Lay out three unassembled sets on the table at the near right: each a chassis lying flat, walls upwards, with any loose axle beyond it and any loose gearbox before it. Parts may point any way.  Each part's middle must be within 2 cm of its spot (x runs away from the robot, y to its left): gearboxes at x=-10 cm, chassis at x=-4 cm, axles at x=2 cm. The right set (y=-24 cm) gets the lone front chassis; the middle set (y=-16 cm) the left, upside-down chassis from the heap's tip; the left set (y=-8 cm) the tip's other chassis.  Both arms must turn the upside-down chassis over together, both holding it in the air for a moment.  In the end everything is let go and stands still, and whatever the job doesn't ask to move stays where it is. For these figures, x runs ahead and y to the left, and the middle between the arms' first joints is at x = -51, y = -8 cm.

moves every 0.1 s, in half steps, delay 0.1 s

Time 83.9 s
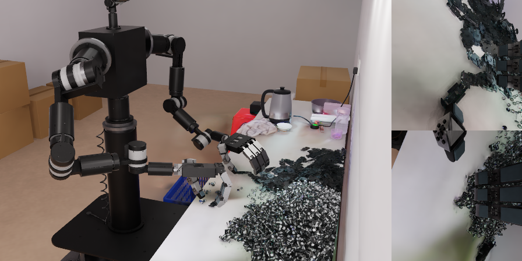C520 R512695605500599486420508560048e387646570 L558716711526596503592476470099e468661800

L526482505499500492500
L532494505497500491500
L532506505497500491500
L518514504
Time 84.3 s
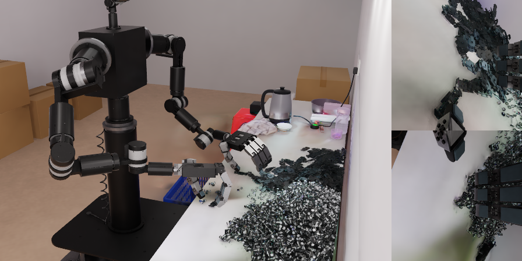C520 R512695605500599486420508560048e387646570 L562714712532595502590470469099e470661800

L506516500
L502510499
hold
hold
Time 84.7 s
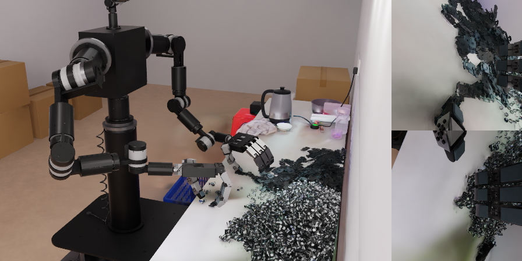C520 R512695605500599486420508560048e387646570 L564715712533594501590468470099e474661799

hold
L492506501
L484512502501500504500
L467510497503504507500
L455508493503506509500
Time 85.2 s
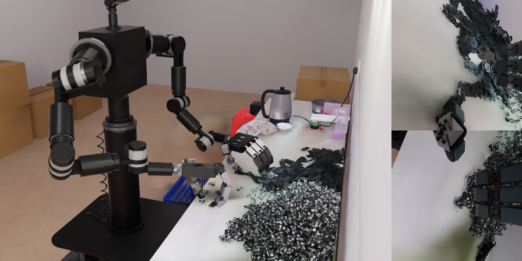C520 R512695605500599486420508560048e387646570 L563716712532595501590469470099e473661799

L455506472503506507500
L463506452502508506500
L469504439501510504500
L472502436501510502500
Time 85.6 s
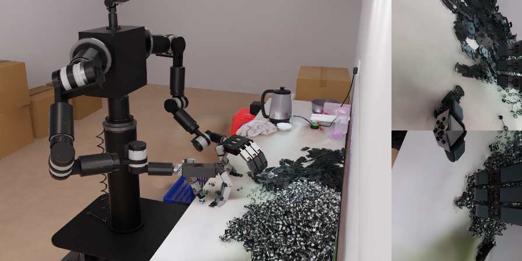C520 R512695605500599486420508560048e387646570 L555717705528596501590474464099e470661798

L472502436501510504500
L472500436501510504500
L474500435501510504500
L474500435501510504500
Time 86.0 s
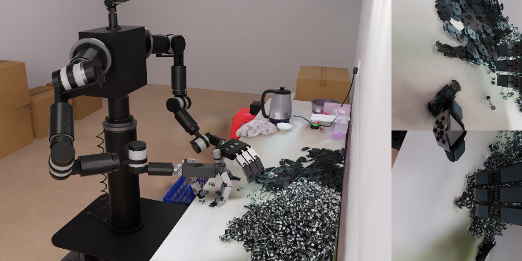C520 R512695605500599486420508560048e387646570 L549717692526597500587477458099e474657790

L472502436503510503500
L473498433501510502500
L476498443501508502500
L481496449501506502500
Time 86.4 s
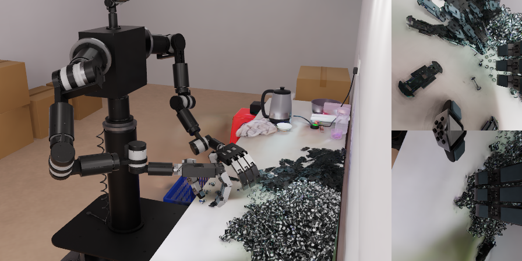C520 R512695605500599486420508560048e387646570 L543718679524597499585479451099e479652781

L490498472
L497498491
hold
hold
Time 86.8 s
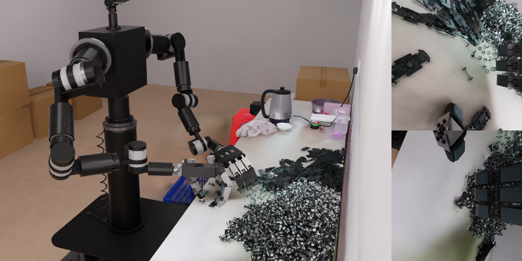C520 R512695605500599486420508560048e387646570 L540718673523597499584480449099e481649777

L501476502
L501452504
L518462542510496488500
L536480580519492478500
L542492595521488477500
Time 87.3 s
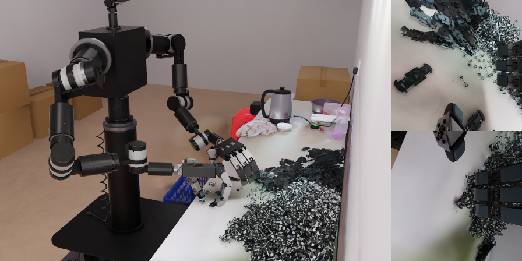C520 R512695605500599486420508560048e387646570 L544710679528596504584478450099e474655785

L541496592519488476500
L530500570515492482500
L521500550512494487500
L512498526506498493500
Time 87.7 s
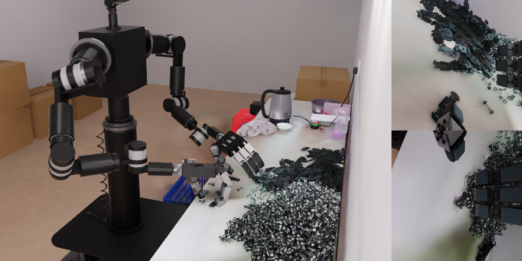C520 R512695605500599486420508560048e387646570 L551709695541589518583471453099e468660796

L502500506
Le496498495
hold
hold
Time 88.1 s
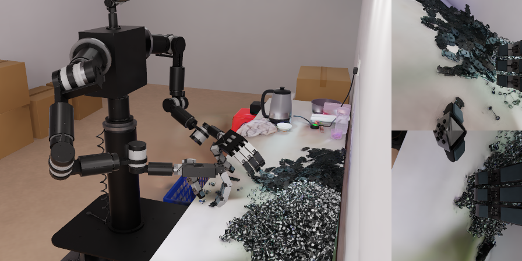C520 R512695605500599486420508560048e387646570 L552709698543588520583470453099e468660797

hold
hold
L508516504
L515532505
L510532503
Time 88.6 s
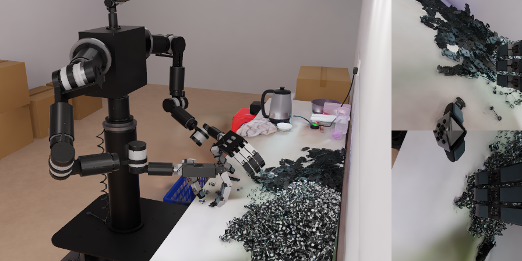C520 R512695605500599486420508560048e387646570 L553712698543588520583470452099e468660796

L502524499
L495518491
L492516484
L482510468
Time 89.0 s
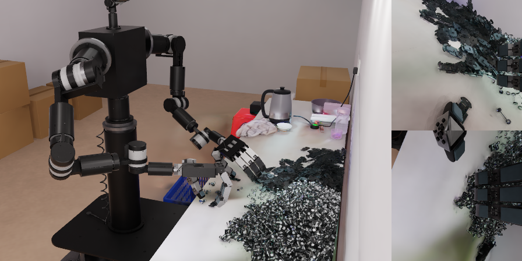C520 R512695605500599486420508560048e387646570 L554716697543588519583470453099e469659793

L474502454
L470500447
L470500447
L470502447
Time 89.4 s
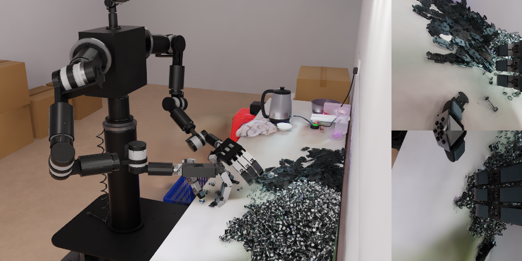C520 R512695605500599486420508560048e387646570 L549716688544587520582469452099e468655784

L470502447
L471500451
L472500455
L484500474
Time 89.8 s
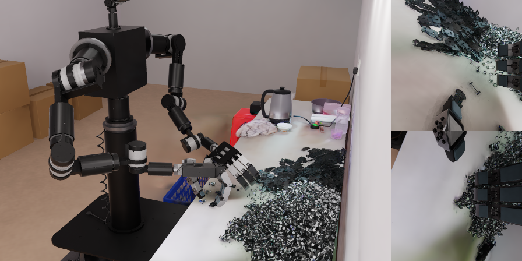C520 R512695605500599486420508560048e387646570 L544717678545587520582469453099e468650776

L495500491
hold
hold
hold
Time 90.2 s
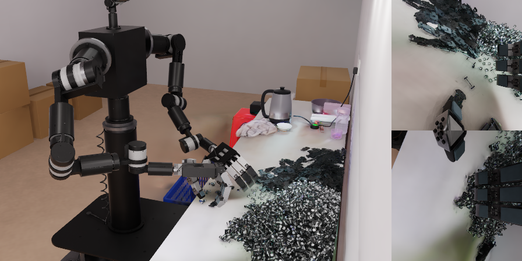C520 R512695605500599486420508560048e387646570 L542716675544588519583469453099e468648773

L487500494
L477500489
L482502492
L492502496
hold
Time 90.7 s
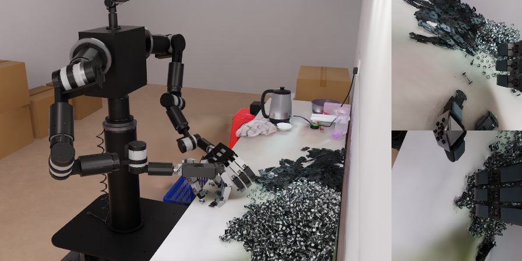C520 R512695605500599486420508560048e387646570 L540716674544588519583469453099e466647772

hold
L501472502
L501444502
R520504525498504505500 L512446544499498503494
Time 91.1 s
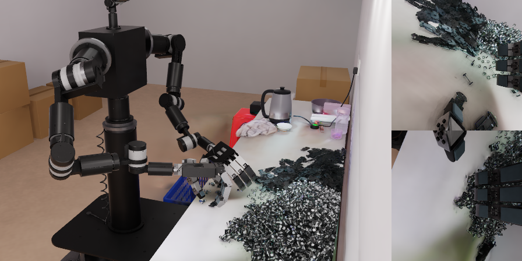C520 R512695605500599486420508560048e388647571 L540713675542589520583471453099e465649776

R540510551497506510500 L525458589497496510494
R562514586501508515500 L533476616497496510493
R578520601498510518500 L535480617495498510491
R583518614498510518500 L536482619495498510493e547540638
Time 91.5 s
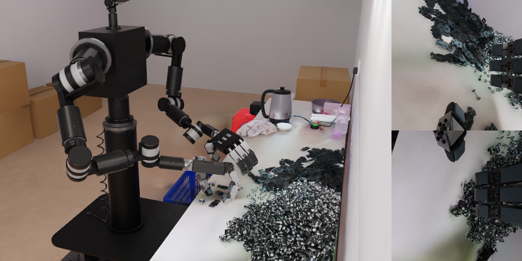C520 R522699617490598482423504564048e402652579 L545704692534593516587476456084e463659796

R583516614496510518500e617528631 L538480618497496510491
R585518613498510518505e611512644 L536482619496496512494
R585518618498512518505 L538480620495498510491
R582518612496510518500 L538480618495498510493
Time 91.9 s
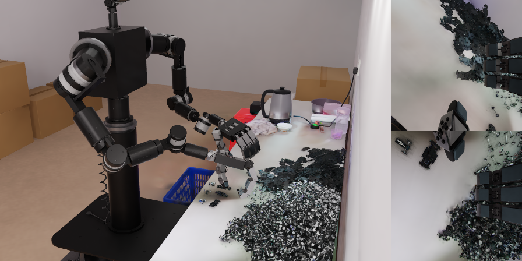C520 R539704639475595481429495570053e427655605 L552699716525596513589482459067e473663823

R580518611496510517500 L538478618496496512490
R557526579496506512500 L536480615496496512494
R534532551498502507500 L535480611495496510492e515474586
R515522522 L525484585496498508500e506480562
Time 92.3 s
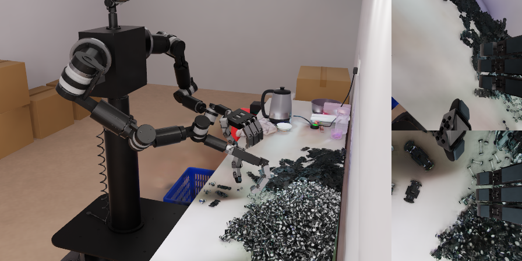C520 R553710657463591481434489574053e445646630 L560695741516598509592489463049e481660846

R505502507 L519490561498500505495
L507496531
L503500509
hold
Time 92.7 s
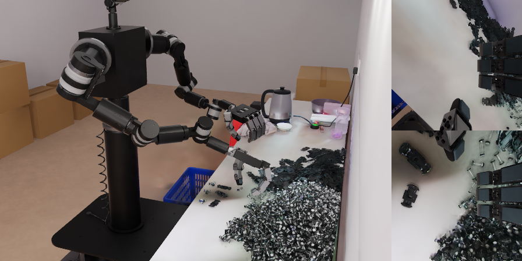C520 R554712658462590481435489575053e447644635 L563693751512599508593491463046e482657854

hold
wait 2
R492516507
R482532515500498500500
R487532511
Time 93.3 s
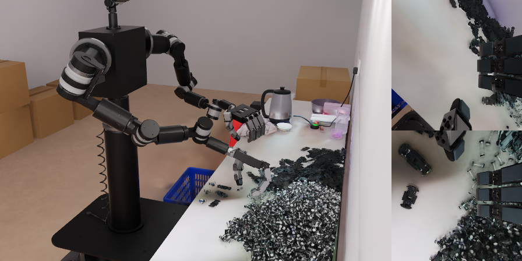C520 R553713659462591481435489575053e447644635 L563693751512599507593491463046e482657854

R497528503
R500514500
hold
hold
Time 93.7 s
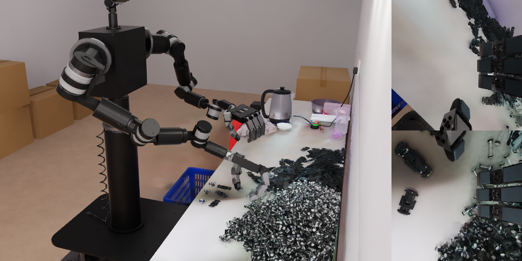C520 R552718660463591480434489574053e447644637 L563693751512599507593491463046e482657854

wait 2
R494500507
R490502514
R483502517
R475500520
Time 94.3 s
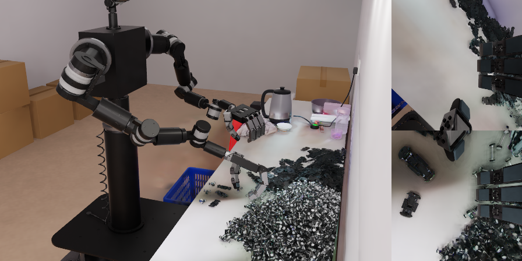C520 R551718662463591480434489574053e446645638 L563693751512599507593491463046e482657854

R472502517
R471502515
R472502517
R472502517
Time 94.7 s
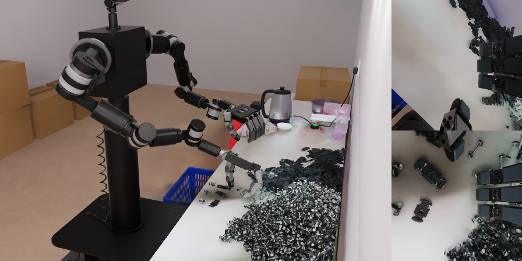C520 R545718667463591480434489574053e442648637 L563693751512599507593491463046e482657854

R489486504500500494500
R507474489500498489500
R517486477504496471500
R524500472510492453500
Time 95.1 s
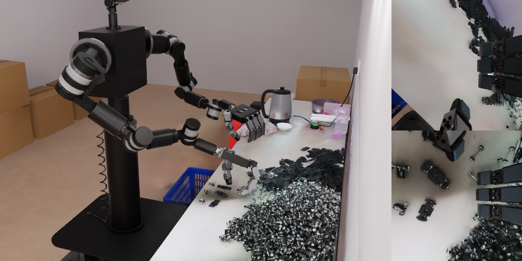C520 R544715667470594482432493573053e438651634 L563693751512599507593491463046e482657854

R515510471504492460500
R512506474500494470500
R507500489498496484500e482510504
R500500496e486506509
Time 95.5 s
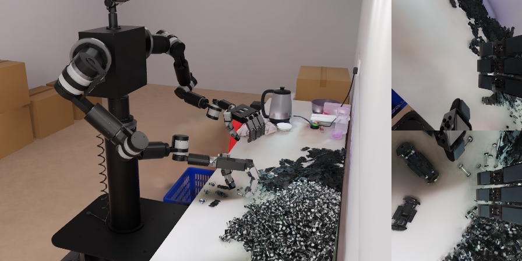C520 R547716662496599486429507571053e433655628 L563693751512599507593491463046e482657854

hold
hold
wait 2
R501516502502502499500
R502534506504504499500
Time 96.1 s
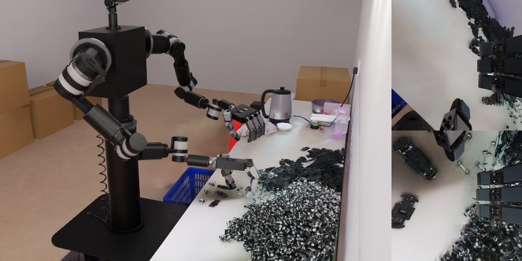C520 R547717662497599486430508571053e432656630 L563693751512599507593491463046e482657854

R501530504
R503520503
R500512500e495498526
Re489502517
